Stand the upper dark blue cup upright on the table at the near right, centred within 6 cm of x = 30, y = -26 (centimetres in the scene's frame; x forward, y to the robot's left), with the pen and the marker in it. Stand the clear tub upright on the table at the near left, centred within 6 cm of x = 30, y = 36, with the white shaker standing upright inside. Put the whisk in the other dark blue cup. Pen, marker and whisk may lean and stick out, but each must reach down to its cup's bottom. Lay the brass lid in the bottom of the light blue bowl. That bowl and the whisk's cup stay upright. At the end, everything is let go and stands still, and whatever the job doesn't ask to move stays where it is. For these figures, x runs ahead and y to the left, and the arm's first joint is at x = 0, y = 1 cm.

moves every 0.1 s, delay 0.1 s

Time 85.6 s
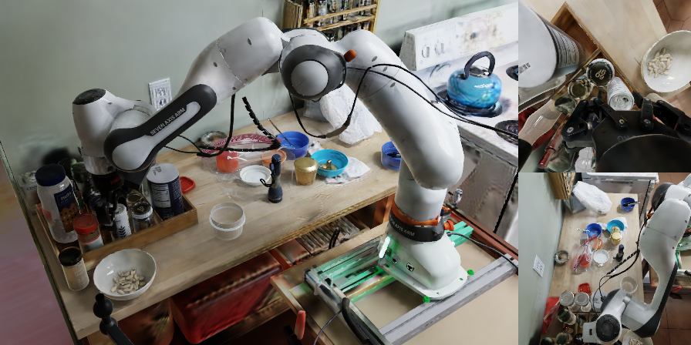C536 R413707482500600500485500401072e525600482

R501499499
hold
hold
hold
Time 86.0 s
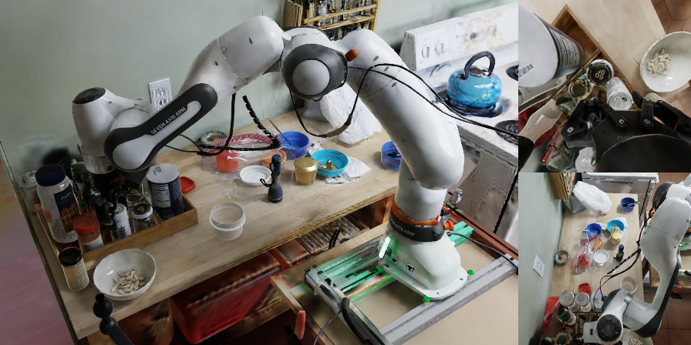C536 R413707482500600500485500401072e526599482

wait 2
R500500499500500499460
R500500499500500499460
R500500500500500499460
R500500500500500500460
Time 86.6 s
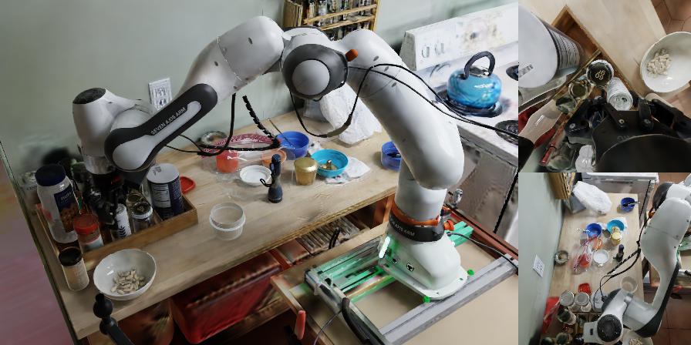C536 R413707482500600500485500401052e526599482

R500500501500500499460
R500500501500500499460
R500500501500500499460
hold
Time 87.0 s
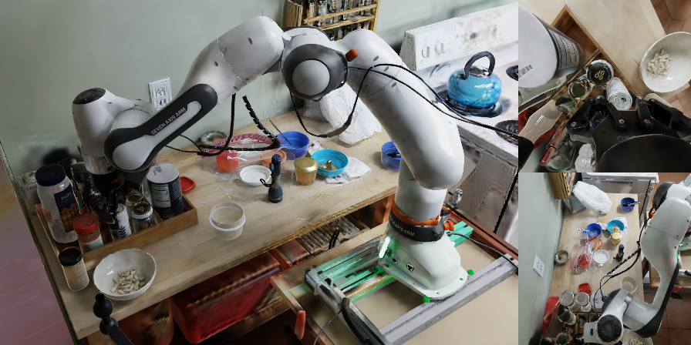C536 R413707482500600500485500401052e526599482

hold
hold
R498500500
R497486499
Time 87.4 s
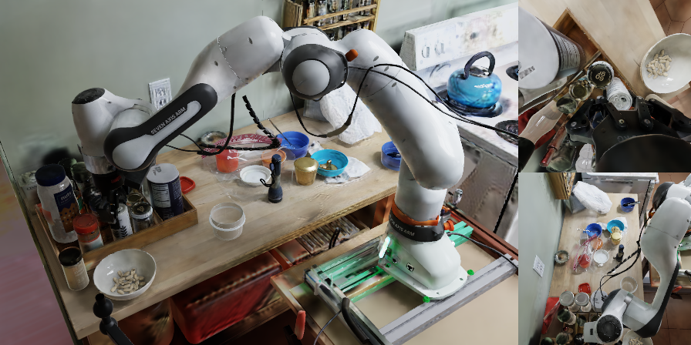C536 R414707482501600500484500401052e526599482

R497472499
R497455499
R498442498
R506430500
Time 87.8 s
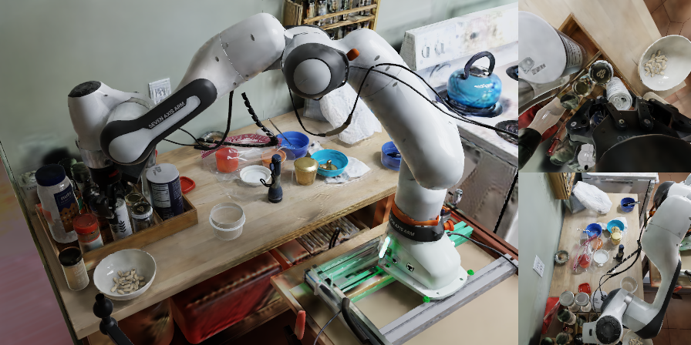C536 R413699482502600501484501401052e527597481

R514423500
R528439501
R540457502
R551477502497499501490
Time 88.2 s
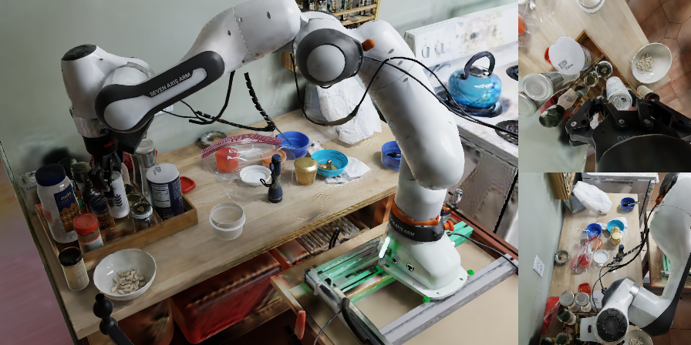C536 R416679484500600503484503401052e534589481

R559489503497499500490
R562494503496498501490
R562495502496498502490
R562497502497498503490
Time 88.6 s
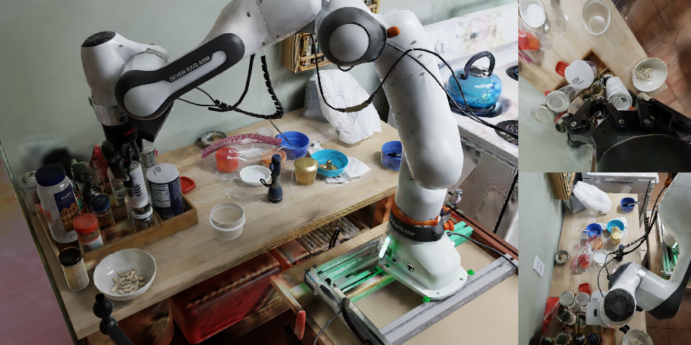C536 R430677486503600502483503402052e544579480

R561498502497498504490
R561501501497497504490
R561503501497497504490
R560506502498497504490
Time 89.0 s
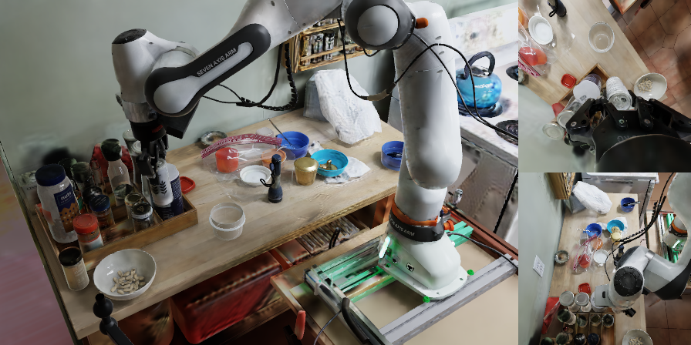C536 R445677488504600502483502402052e556571479

R559507502498498504490
R558509503498498504490
R556510503498498505490
R541506502498498505490
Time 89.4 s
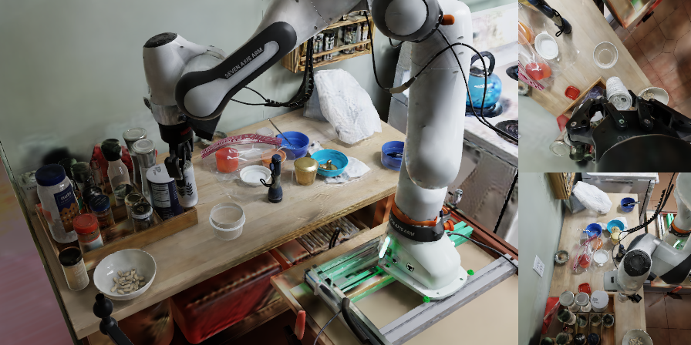C536 R460680490504600502483502402052e566566478

R538506502498498505490
R534505502498498505490
R533506502498498505490
R525504501498498505490
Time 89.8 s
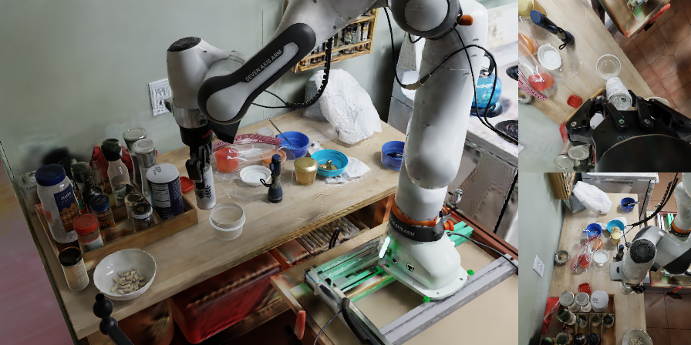C536 R470683491504600501483502402052e573563476

R521503501498498505490
R518502501499498505490
R517502501499498504490
R515502501499498504490
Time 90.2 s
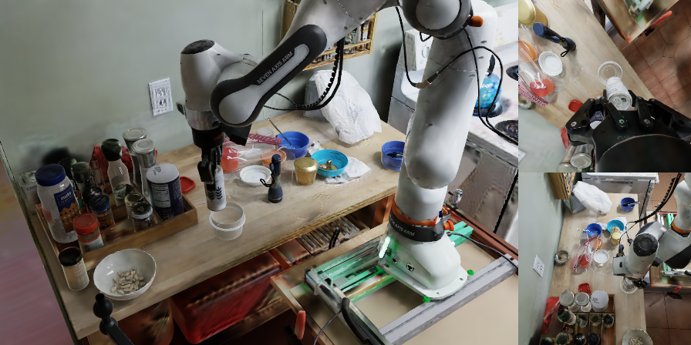C536 R475684491504600501483502402052e577562475

R514502501499498504490
R512501501499498505490
R512501501498498505490
R512501501498498505490
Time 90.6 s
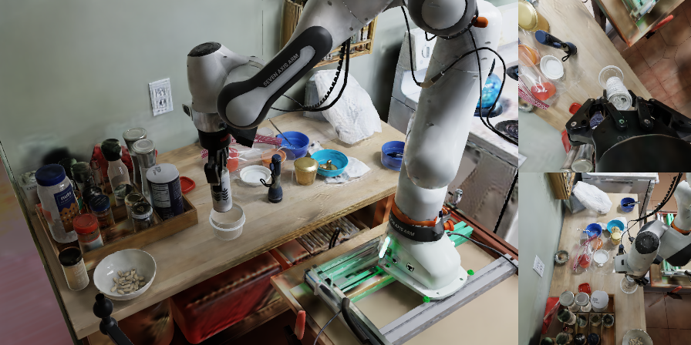C536 R478685492504600501483502402052e579562475

R509500501498498505490
R506499501499498505490
R504498500499498505490
R503498500499498504490
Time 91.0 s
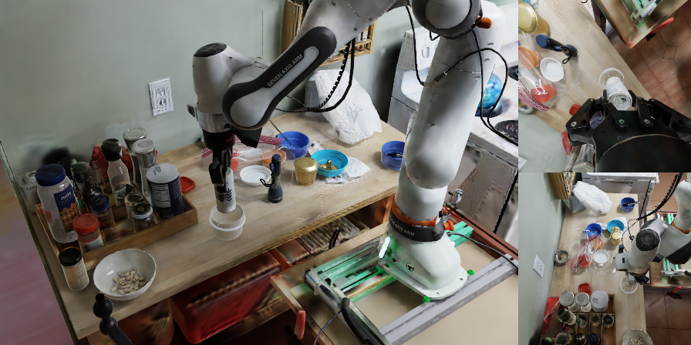C536 R480686492503600501483501401052e581562474

R502498500499498504490
R502498500499498504490
R502498500499498504490
R502498499
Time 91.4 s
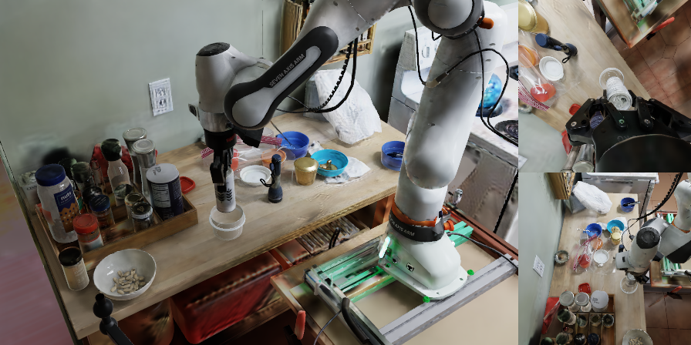C536 R480686492501600500484500401051e582561474

R501499498
R500499498
R499500498
hold
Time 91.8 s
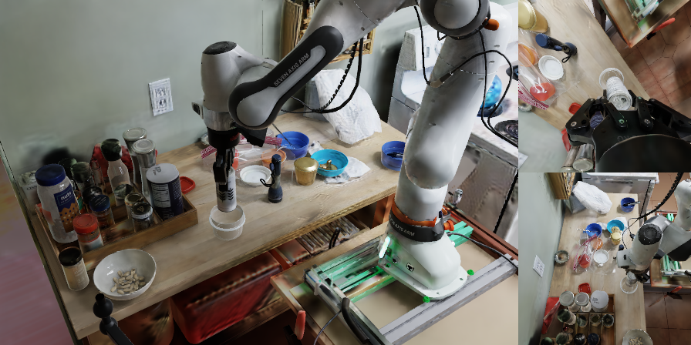C536 R481685492499600500485500401051e584561473

hold
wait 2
R499515501
R499529501
R500540501
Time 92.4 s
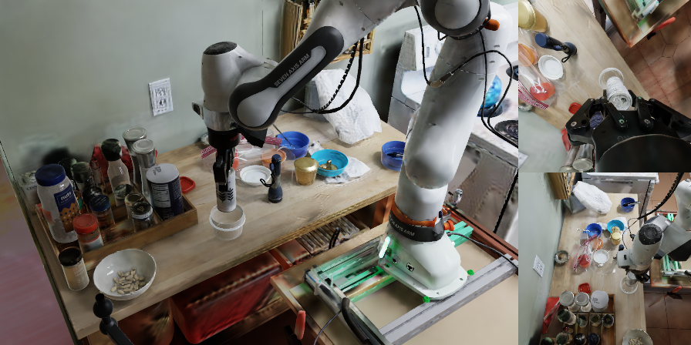C536 R481687492498600500485500401051e582561474

R500545501
R499540501
R497534501
R497527501
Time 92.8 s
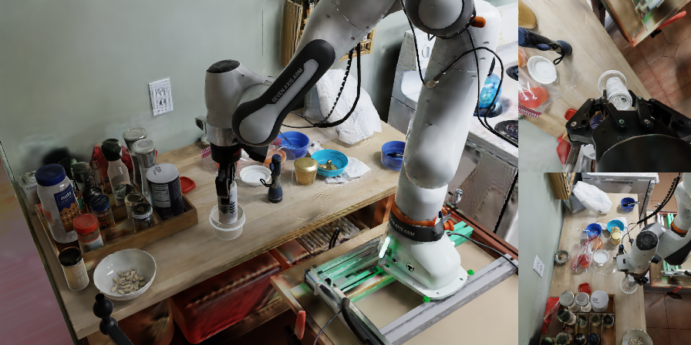C536 R482698492498600499484499401051e577562476

R497522502
R498519502
R498517502
R499516502
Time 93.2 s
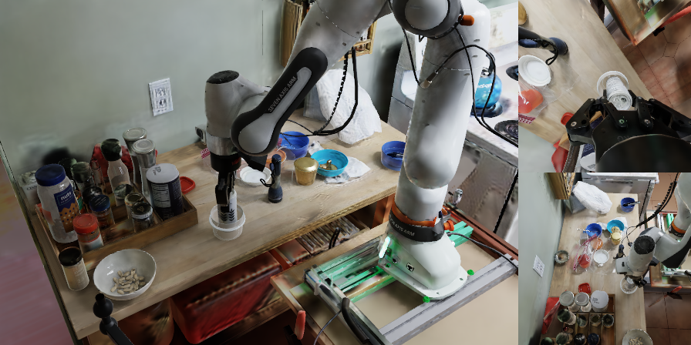C536 R481703491498600498484498401051e573563477

R499515503
R499513503
R499512503
R499510503
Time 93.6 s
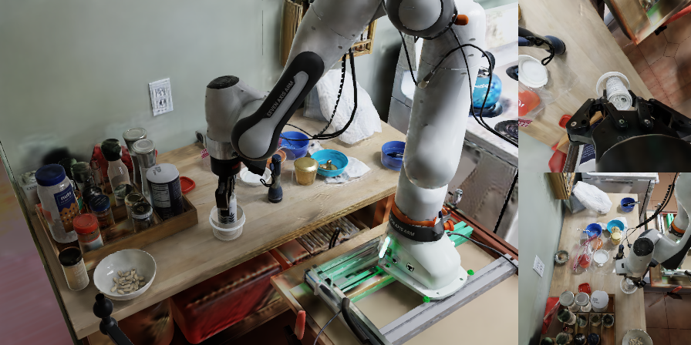C536 R481705491498600498485498401051e571564478

R499509503
R499508503
R499506503
R499506503
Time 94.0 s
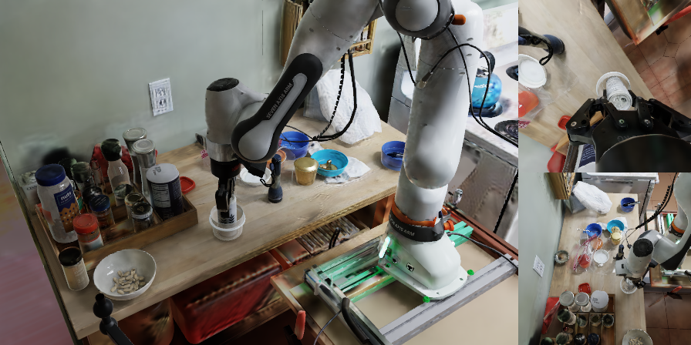C536 R481706491498600498485498401051e570564478

R499505503
R499505503
R499505502
R499503501
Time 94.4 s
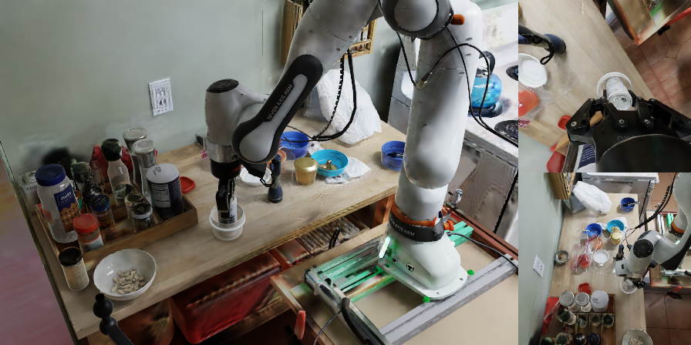C536 R481707492499600499486499401051e569565478

R498502501
R498500501
R498499501
R498498500
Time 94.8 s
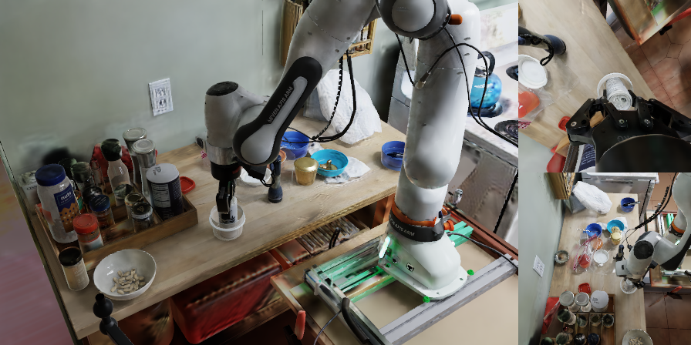C536 R481708492499600500485500401051e568565479

R498499500
hold
hold
hold
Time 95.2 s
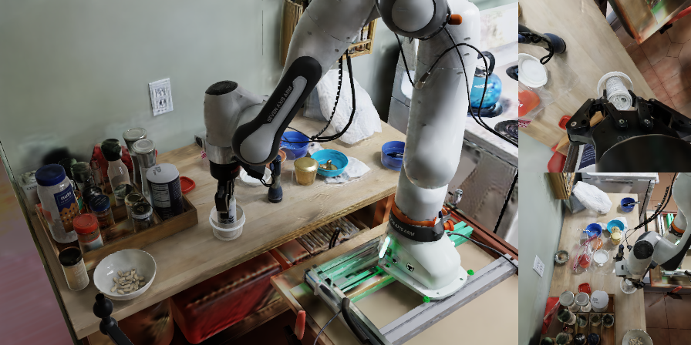C536 R481708492499600500485500401051e568565479

hold
R501499500500500499521
R501498500500500499521
R501486500500500499521
R502475500500500499514
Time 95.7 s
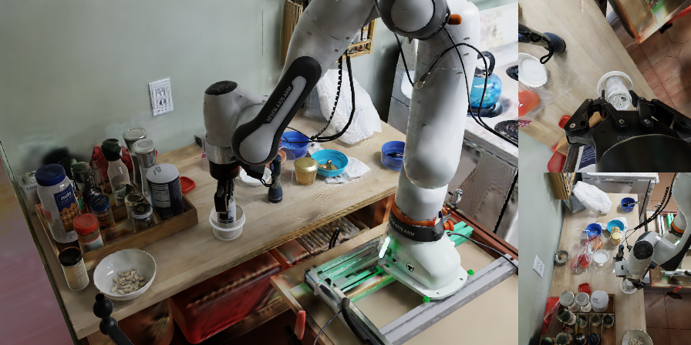C536 R480707492499600500485500401068e569565478

R503458499500500499510
R505444499500500499505
R507435497500500500515
R508431496499500500510
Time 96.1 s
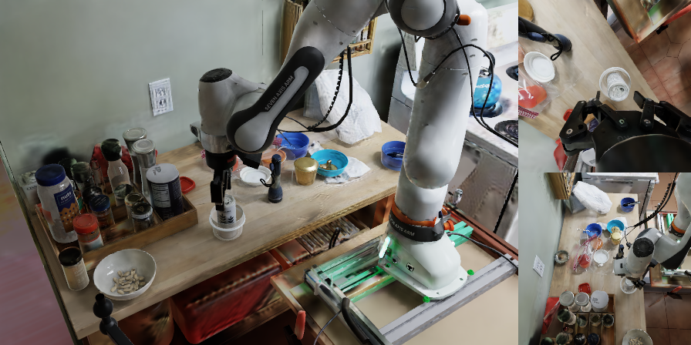C536 R479696494500600502485502401079e575563476

R509450493498500500509
R509470491
R509488490497499500500
R508498490496499499500
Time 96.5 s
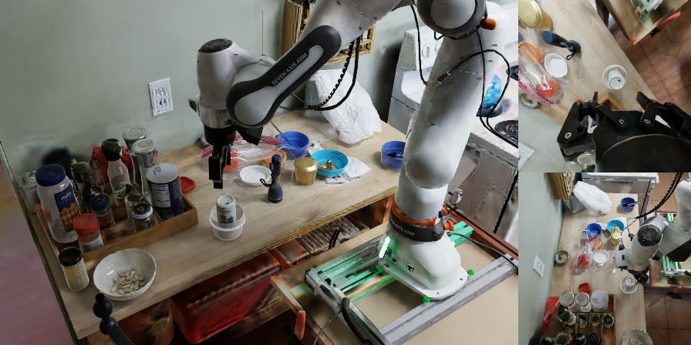C536 R479683494499600503484503401088e583561474

R508501490496499499500
R506500492497498500500
R505500495
R504499497
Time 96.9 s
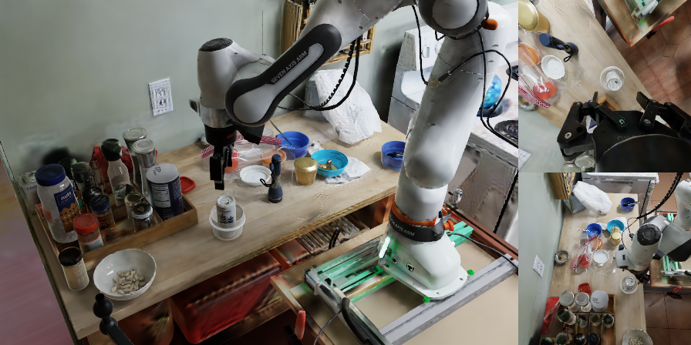C536 R480684492500600500484500401088e584561473

R503498499
R502498500
hold
hold
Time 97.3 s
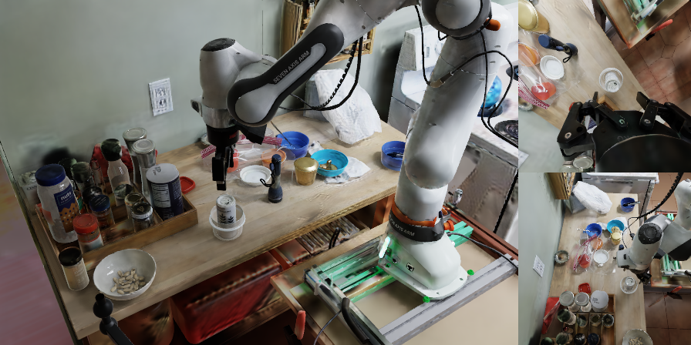C536 R481683492500600500485500401088e585561473

hold
hold
R498501501
R498501501
R498501501
R498501501
R498501501
R498501501
R498501501
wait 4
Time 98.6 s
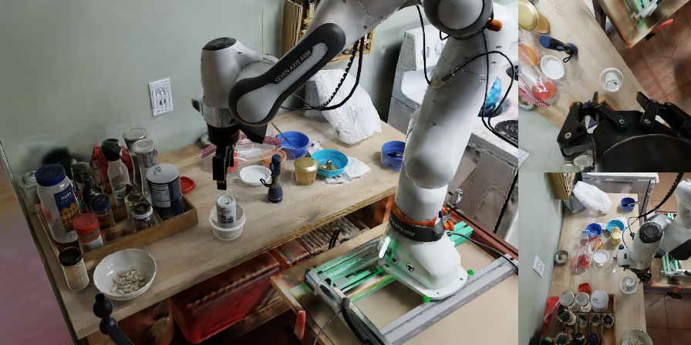C536 R481683492499600500485500401088e585561473

hold
hold
hold
hold
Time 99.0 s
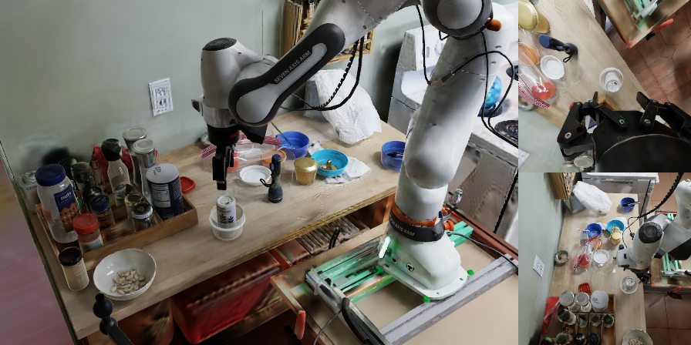C536 R481683492499600500485500401088e585561473

done
